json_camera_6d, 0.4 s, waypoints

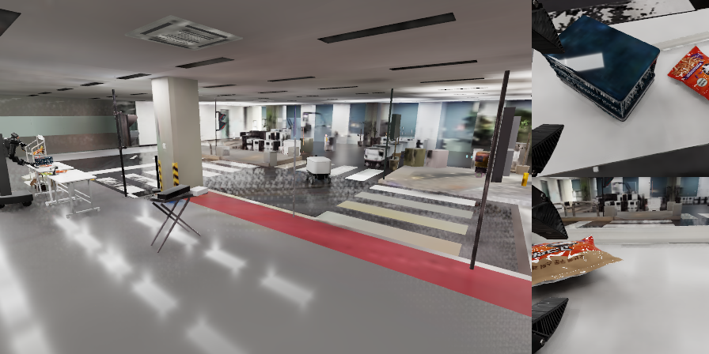R -4859 -238 5875, 51 22 83, -22 97 -13, 67. L -5258 -587 6033, 39 78 48, -68 60 -41, 79. Camera 1100, 0 -98 -22
{"right": {"position": [-4.859, -0.238, 5.875], "rotation": [0.833, 0.117, -0.541, -0.218, 0.968, -0.126], "gripper": 0.067}, "left": {"position": [-5.258, -0.587, 6.033], "rotation": [0.615, 0.167, -0.771, -0.683, 0.602, -0.414], "gripper": 0.079}}

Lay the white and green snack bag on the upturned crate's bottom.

{"right": {"position": [-4.853, -0.314, 5.803], "rotation": [0.792, 0.133, -0.596, -0.252, 0.960, -0.119], "gripper": 0.068}, "left": {"position": [-5.258, -0.586, 6.033], "rotation": [0.616, 0.166, -0.770, -0.682, 0.602, -0.415], "gripper": 0.080}}
